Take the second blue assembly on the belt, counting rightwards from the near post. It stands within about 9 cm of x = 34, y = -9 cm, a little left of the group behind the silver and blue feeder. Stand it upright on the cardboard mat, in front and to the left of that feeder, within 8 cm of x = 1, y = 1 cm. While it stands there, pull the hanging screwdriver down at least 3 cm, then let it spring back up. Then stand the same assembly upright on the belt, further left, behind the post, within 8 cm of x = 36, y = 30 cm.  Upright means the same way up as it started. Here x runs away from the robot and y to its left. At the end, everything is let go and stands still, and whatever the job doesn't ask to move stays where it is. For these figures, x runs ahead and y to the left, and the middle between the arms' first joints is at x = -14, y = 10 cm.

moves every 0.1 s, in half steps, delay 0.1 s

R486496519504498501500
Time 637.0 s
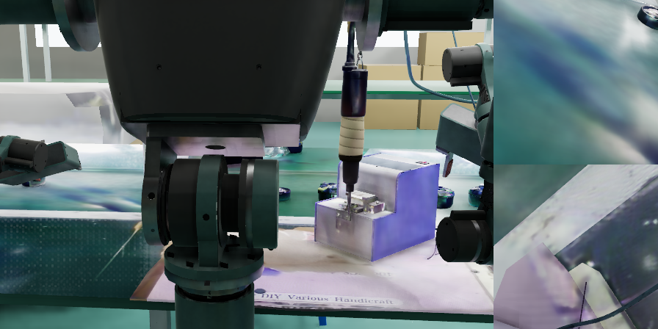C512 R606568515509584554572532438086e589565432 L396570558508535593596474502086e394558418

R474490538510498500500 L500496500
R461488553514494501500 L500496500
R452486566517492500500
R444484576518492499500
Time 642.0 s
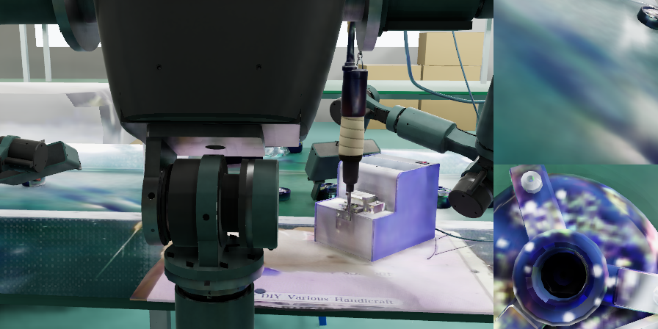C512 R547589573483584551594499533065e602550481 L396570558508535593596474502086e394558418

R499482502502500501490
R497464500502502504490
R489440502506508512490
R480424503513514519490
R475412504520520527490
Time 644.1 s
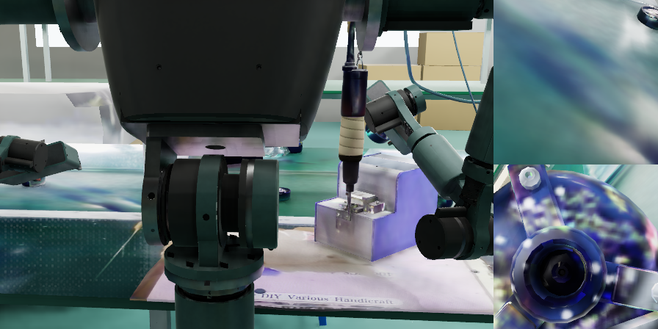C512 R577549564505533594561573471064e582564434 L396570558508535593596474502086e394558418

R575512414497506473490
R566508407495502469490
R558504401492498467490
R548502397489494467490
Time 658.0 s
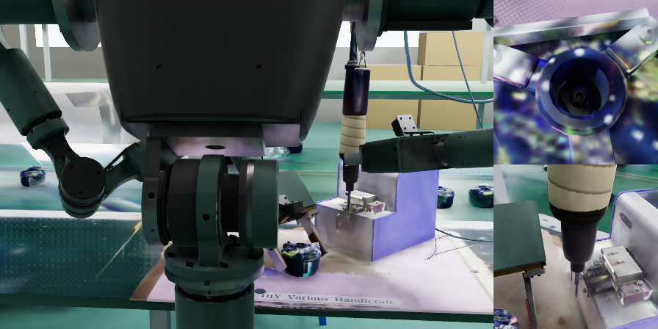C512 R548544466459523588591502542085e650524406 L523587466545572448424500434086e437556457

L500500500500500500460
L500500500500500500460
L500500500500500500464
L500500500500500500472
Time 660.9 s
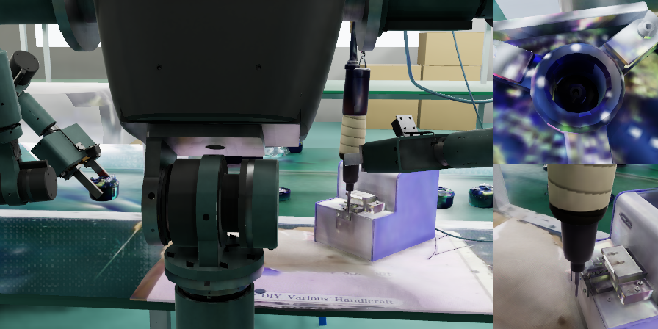C512 R548544466459523588591502542085e650524406 L426576543568573493485504401063e393559486

L539492623497488498490
L564500606498490499490
L579506592498492499490
L571522565
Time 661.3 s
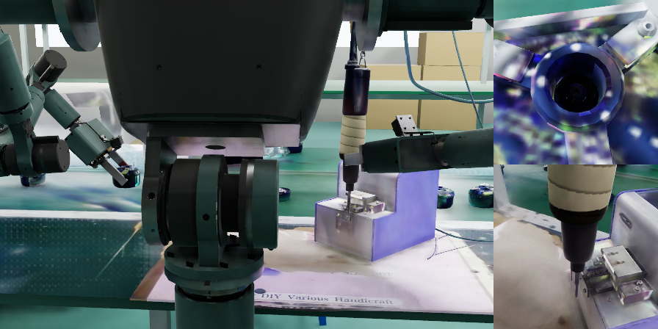C512 R548544466459523588591502542085e650524406 L433576566568573497494502400063e394551501

L558538543498496499490
L533538522
L514532508e494502501
L506524505
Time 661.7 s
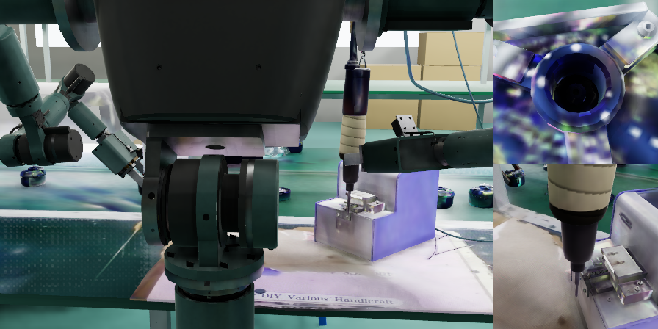C512 R548544466459523588591502542085e650524406 L446584576569572498497499400063e399547506

L502518501
L500510500
hold
hold
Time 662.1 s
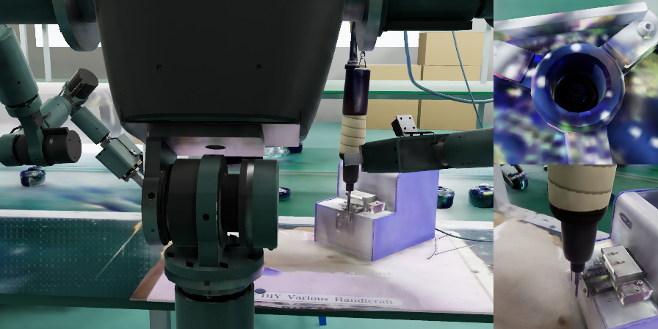C512 R548544466459523588591502542085e650524406 L447586576569572498497500400063e399548506

hold
L500500500500500500523
L500500500500500500523
L500500500500500500515
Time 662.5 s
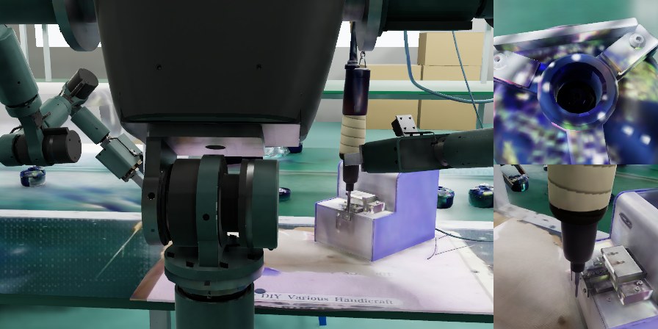C512 R548544466459523588591502542085e650524406 L447586576569572498497500400078e399548506

hold
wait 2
L493488500
L484478501
L472454502
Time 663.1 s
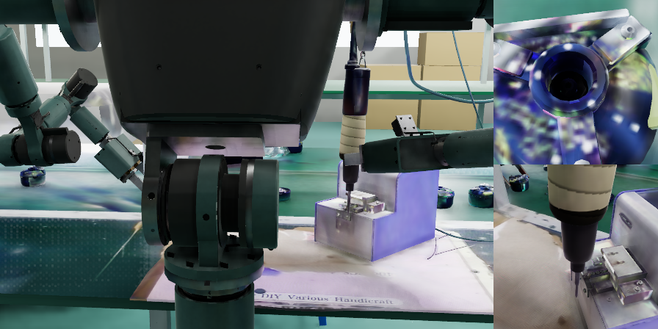C512 R548544466459523588591502542085e650524406 L446586576569572497496500400085e398547506

L462434502
L463428503
L465426504
L476444502
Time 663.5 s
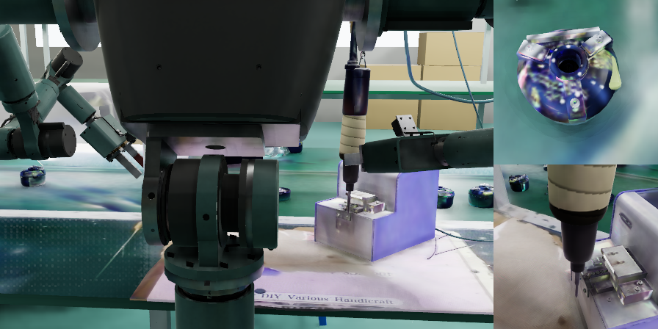C512 R548544466459523588591502542085e650524406 L439572576569572497496499400085e395545509

L484462501
L493482500
L499496502
hold
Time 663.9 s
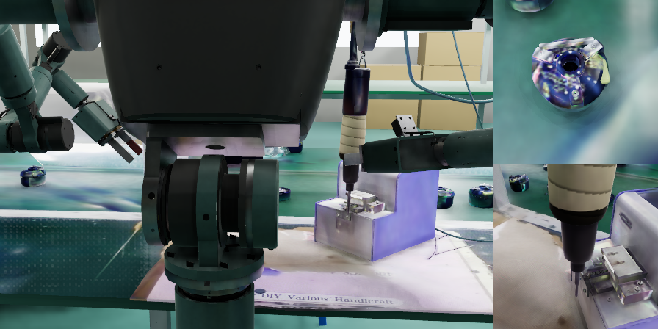C512 R548544466459523588591502542085e650524406 L436565576569572497496499400085e394543511

hold
hold
hold
hold
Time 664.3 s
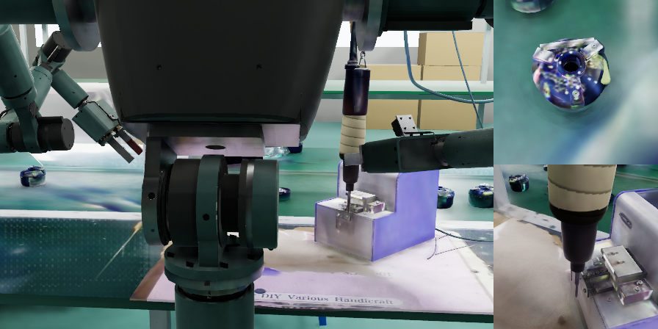C512 R548544466459523588591502542085e650524406 L436565576569572497496500400085e394543511

hold
hold
hold
hold
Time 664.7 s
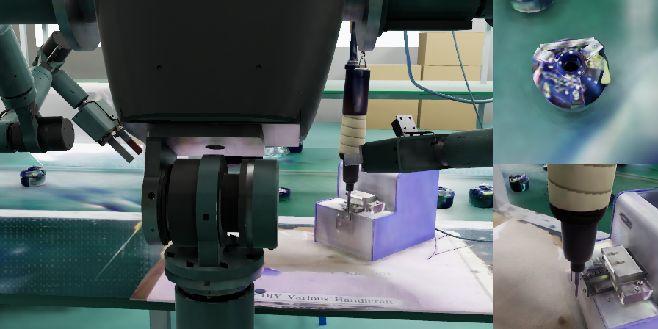C512 R548544466459523588591502542085e650524406 L436565576569572497496500400085e394543511

hold
hold
hold
hold
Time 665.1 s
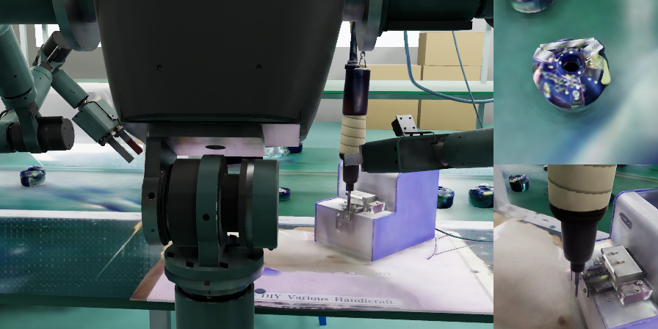C512 R548544466459523588591502542085e650524406 L436565576569572497496500400085e394543511

done
